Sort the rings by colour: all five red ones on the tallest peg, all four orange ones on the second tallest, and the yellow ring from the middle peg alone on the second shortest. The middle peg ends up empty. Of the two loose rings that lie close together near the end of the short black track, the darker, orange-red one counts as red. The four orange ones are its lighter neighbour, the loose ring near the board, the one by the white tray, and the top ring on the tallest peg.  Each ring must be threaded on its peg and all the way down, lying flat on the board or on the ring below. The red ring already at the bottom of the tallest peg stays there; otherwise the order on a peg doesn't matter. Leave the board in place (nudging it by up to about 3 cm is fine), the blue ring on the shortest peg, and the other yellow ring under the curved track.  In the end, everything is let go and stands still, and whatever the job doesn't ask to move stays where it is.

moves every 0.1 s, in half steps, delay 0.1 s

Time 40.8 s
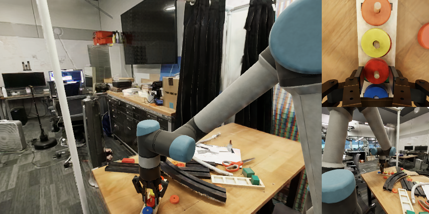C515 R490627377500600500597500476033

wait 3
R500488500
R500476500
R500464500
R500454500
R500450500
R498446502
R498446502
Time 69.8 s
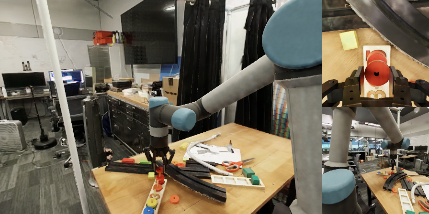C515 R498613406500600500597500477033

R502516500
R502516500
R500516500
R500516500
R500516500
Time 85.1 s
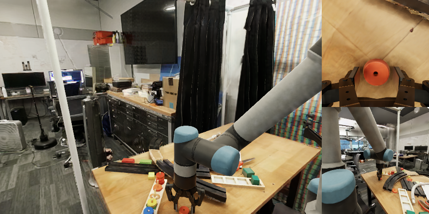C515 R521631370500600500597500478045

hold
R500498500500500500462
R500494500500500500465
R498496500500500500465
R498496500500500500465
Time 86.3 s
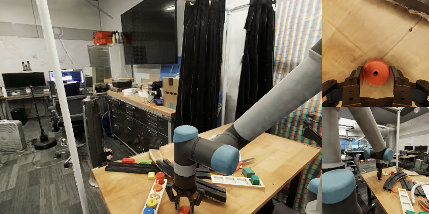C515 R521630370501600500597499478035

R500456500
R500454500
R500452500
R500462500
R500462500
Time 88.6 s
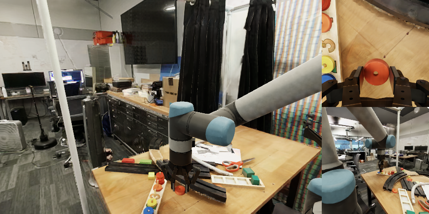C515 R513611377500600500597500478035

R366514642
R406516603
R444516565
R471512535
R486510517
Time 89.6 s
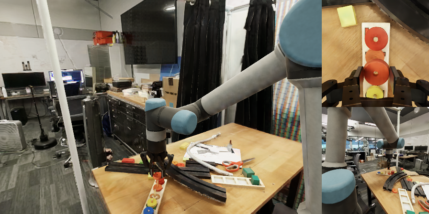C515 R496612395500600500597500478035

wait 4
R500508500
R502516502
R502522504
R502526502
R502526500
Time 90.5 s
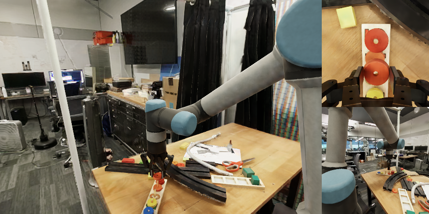C515 R496614396500600500597500478035

R502524500
R502520498
R502516498
R502514498
R502514498
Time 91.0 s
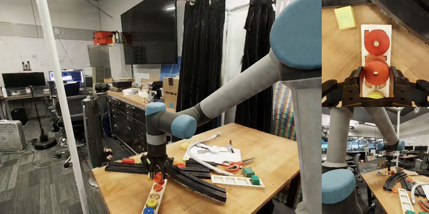C515 R496617396500600500597500478035

R502512498
R502512498
R502512498
R502512498
R502512496
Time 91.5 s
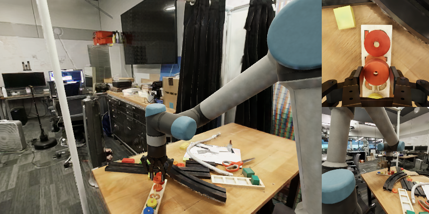C515 R496618396500600500597500478035

R502516496
R502518496
R502518498
R502518498
R502518498
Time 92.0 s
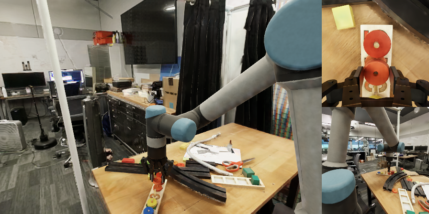C515 R496620396500600500597500478035

R502518498
R502516498
R502516498
R502514498
R502514498
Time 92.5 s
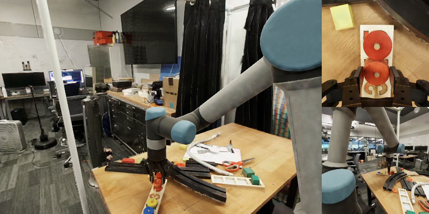C515 R496621396500600500597500478035

R502512496
R502512496
R502512496
R502512498
R502512498
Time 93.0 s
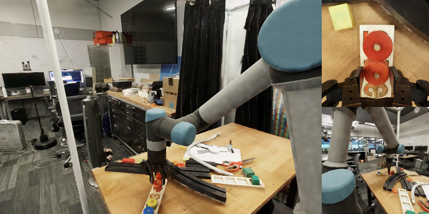C515 R496623396500600500597500478035

R502512498
R502512498
R502512496
R502510496
R502508496
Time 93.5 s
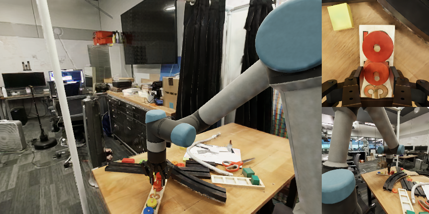C515 R496624396500600500597500478035

R502506496
R502506496
R502504498
hold
hold
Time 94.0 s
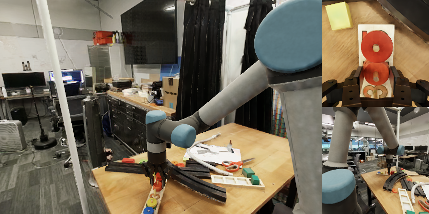C515 R496625396500600500597500478035

hold
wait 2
R498498500500500500514
R498498500500500500511
R498498500500500500511
R498498500500500500511
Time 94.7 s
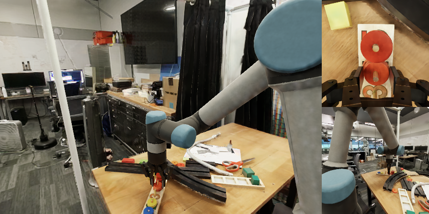C515 R497625396501600500597499478035

R498486500500500502511
R498474500
R498462500
R498452502
R498448502
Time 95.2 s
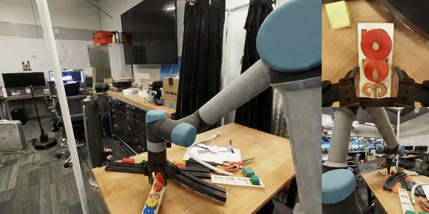C515 R497622395500600499597499478046

R498446504
R500444504
R500448504
R500458504
R498470504
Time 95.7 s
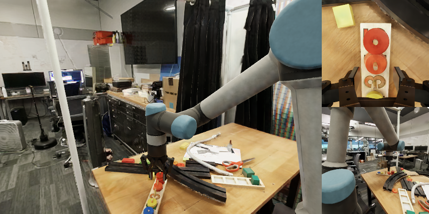C515 R497616395500600499597499478046

R498480504
R498486504
R498490504
R498490504
R500492502
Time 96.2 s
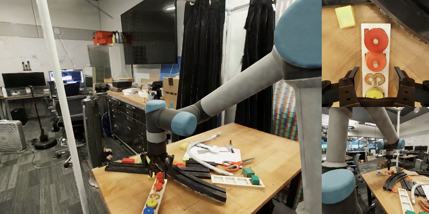C515 R496614396500600499597500478046

R500494502
hold
hold
hold
R519498508
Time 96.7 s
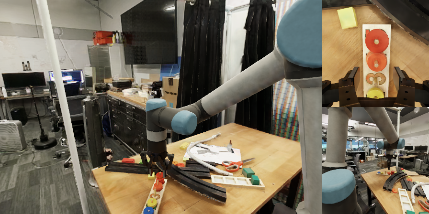C515 R496613396500600500597500478046

R574490525500502498500
R651482543500504498500
R730480550500508498500
R703484540500506498500
R741492523500508500500
R756504496498508500500
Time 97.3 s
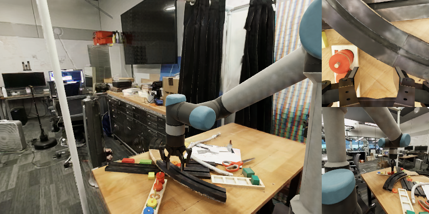C515 R521609403500600501597500475046

R706508490498506500500
R708520470498506500500
R683528457498506500500
R649530456
R604526462
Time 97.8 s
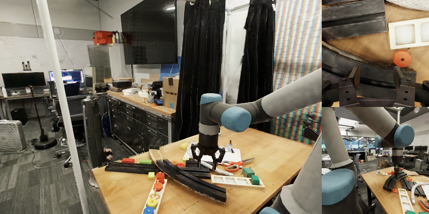C515 R553611401499600500596501472046

R563520472
R534514481
R515510487
R507508493
R503506494
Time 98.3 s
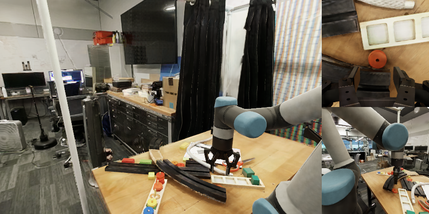C515 R561613398500600500596501471046

R500504496
hold
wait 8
R500510504
R500522504
R500534504
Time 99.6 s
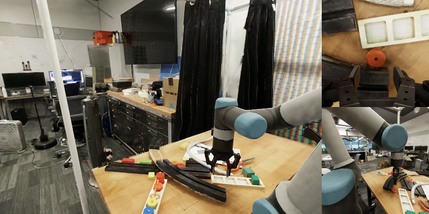C515 R561614397500600500596500471046

R500540502
R500542500
R500542498
R500540496
R500538496
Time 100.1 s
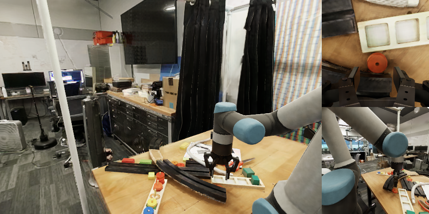C515 R560619398500600500596500471046

R500536496
R500532496
R500530496
R501528494
R503526494
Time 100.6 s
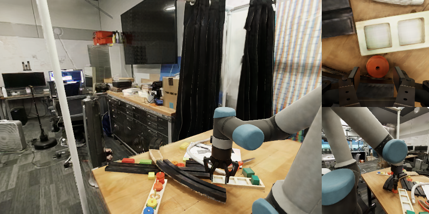C515 R560624398500600500596500471046

R503522494
R502520496
R502518496
R502518496
R502516496
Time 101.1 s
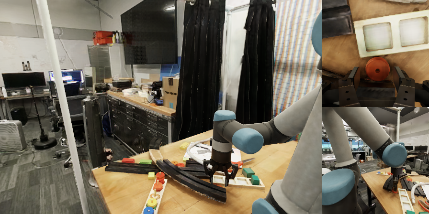C515 R560626398500600500596500471046

R502516496
R502514496
R502512496
R502512496
R502512496
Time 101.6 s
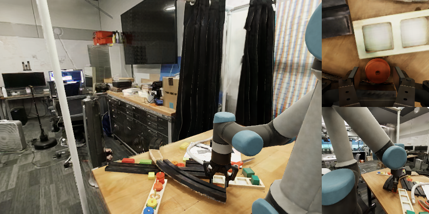C515 R560628398500600500596500471046

R502512496
R502512496
R502512496
R502512496
R502512496
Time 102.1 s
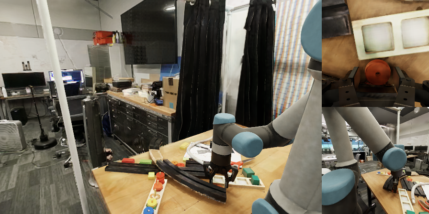C515 R560629398500600500596500471046

R502512496
R502508496
R502506496
R502504496
R502504496
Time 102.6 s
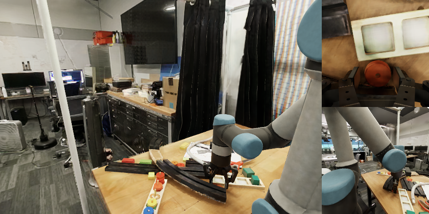C515 R560630398500600500596500471046

R502504496
R500502496
R500502498
hold
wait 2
R500500500500500498460
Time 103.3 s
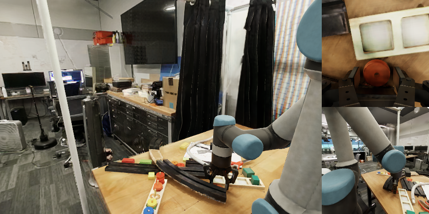C515 R560631398500600500596500471046

R500500500500500498460
R500498500500500500460
hold
R500498502500500500461
R500492500500500500465
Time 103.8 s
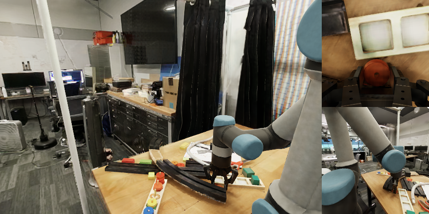C515 R561631397500600499596500471035

R498494502502500500465
R498494502502500500465
R498494504
R500496504
R500496504
R500496504
R500484504
R500474502
R500464502
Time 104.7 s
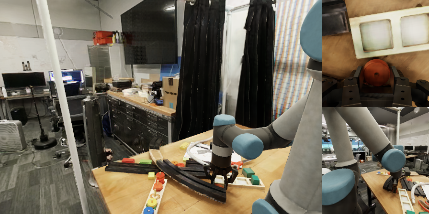C515 R560629397500600500596500471035

R500458500
R500454500
R500452500
R500462500
R500462500
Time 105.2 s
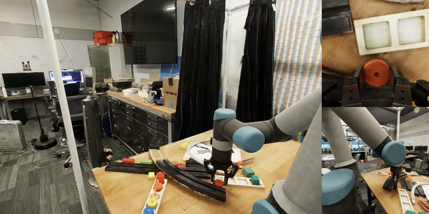C515 R560623398500600501596500471035

R500462498
R500458498
R500454498
R500452498
R500452500
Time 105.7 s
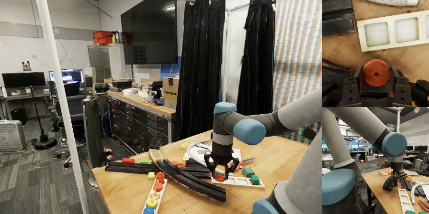C515 R560616398500600501596500471035

R500462500
R500474500
R500486498
R500494498
hold
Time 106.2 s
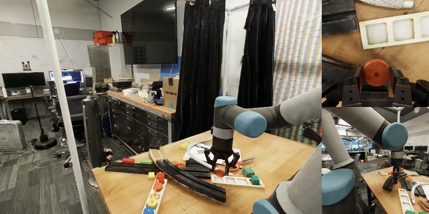C515 R560612398500600501596500471035

hold
hold
hold
R487498507
R448490519
R390482534500496500490
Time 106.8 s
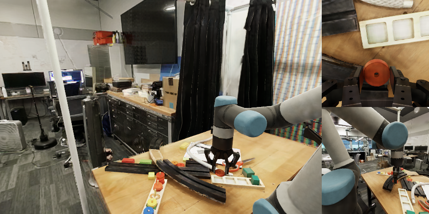C515 R560611398500600500596500471035

R319478541500494500490
R252484535500492500490
R287490524500492500490
R253506500500492500490
R241520473500492500490
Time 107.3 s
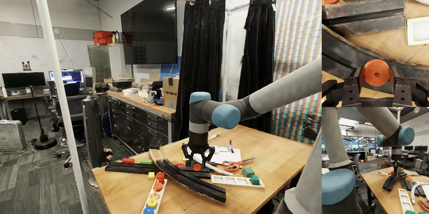C515 R532608403500600500597500474035

R294520470500494500490
R297528455
R340528455500496500490
R387522465
R428518475
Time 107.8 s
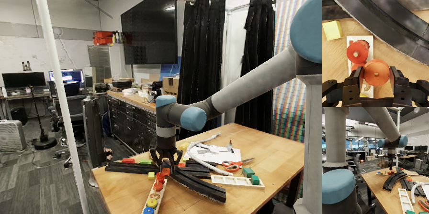C515 R501611398500600500597500477035

R461512486
R480508494
R490506497
R496506500
R498504500
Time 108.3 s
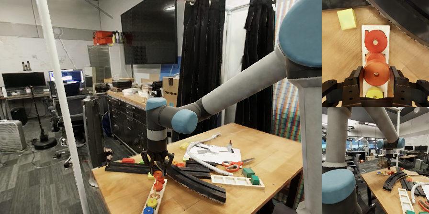C515 R497612396500600500597500478035

hold
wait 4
R502508500
R502514500
R502520500
R502522500
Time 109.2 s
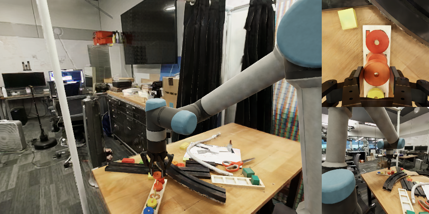C515 R496613396500600501597500478035

R504524500
R504524498
R504520498
R504516498
R504514498
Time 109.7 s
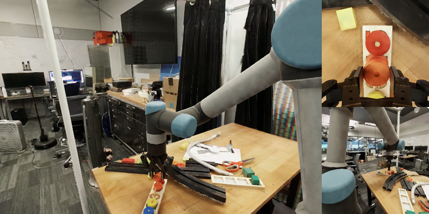C515 R496616396500600501597500478035

R504512498
R504512498
R504510498
R502510498
R502510498
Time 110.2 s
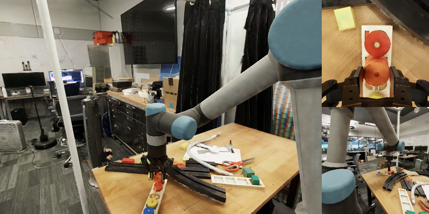C515 R496617396500600501597500477035

R502510500
R502510498
R502510498
R502510498
R502510498
